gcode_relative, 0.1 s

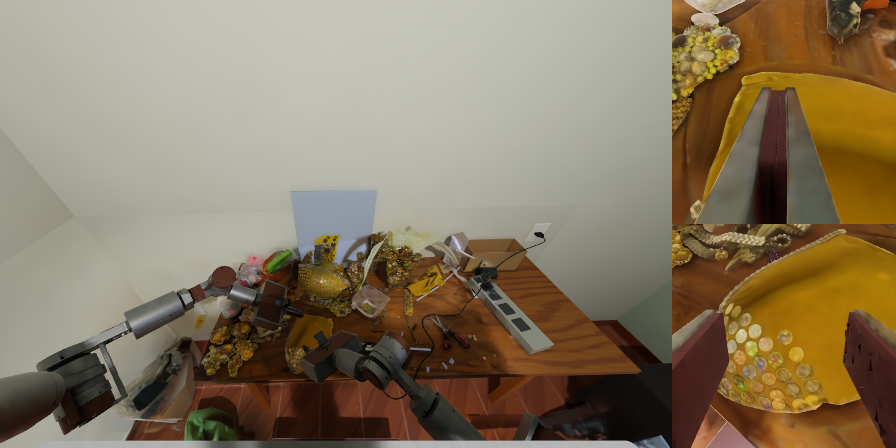R 406 74 121, 52 53 -67, 61 -78 -14, 45. L 522 134 107, 2 -83 -56, -100 -2 0, 0. Base. Camera 58 1 876, 80 0 -61, 0 -100 0

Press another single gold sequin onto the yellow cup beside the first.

M2
